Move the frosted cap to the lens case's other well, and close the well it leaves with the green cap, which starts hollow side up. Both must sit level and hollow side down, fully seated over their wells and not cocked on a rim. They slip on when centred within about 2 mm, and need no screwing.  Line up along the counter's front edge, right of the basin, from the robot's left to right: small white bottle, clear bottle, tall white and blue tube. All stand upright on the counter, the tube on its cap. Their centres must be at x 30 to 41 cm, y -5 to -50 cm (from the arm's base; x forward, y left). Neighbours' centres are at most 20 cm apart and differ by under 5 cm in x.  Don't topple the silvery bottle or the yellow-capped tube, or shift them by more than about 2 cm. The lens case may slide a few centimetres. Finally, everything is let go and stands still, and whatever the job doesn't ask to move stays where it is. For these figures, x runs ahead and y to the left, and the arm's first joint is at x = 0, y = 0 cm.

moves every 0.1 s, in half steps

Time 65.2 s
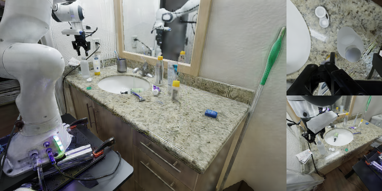C526 R389560531500600498405501530065e415467417

R497542503
R499530502
R501518502
R502510501
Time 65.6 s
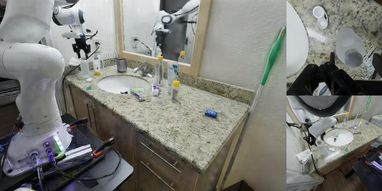C526 R389564531500600497405501530065e415468418

R502506501506502500460
R502506501504502499460
R502506501504502499460
R502506501504500499460
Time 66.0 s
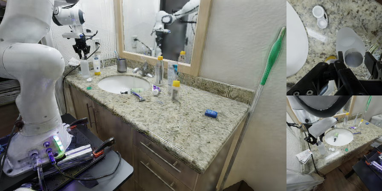C526 R389564531500600498405501531036e415468418

R502506501504500499460
R503502497504500501470
R501502496502500501471
R502502494500500500471
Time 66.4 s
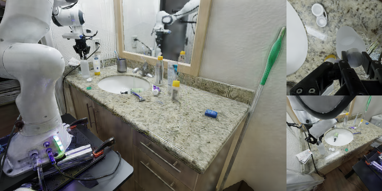C526 R389564532500600500405500531029e415468418

R502502494500500500471
R501502496
R501502496
R501502496
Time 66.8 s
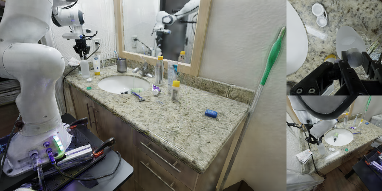C526 R389564531500600500405500531029e415467417

R501502496
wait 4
R505478491498504501490
R510452486498506501490
R544440446498516499490
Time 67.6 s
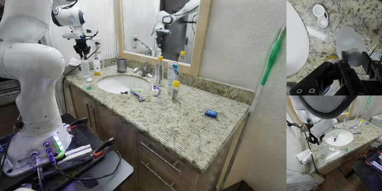C526 R390563531500600500406500533029e415466415

R574426410500524500490
R601432374500530500490
R618440352501534498490
R623456343502536499490
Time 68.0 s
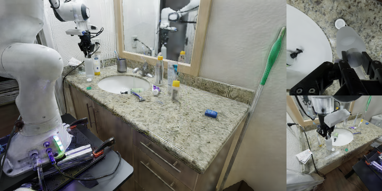C526 R405558516499600497412500547029e416457402

R620468340505534497490
R615474343507534498490
R612476346507532498490
R611476350507530498490
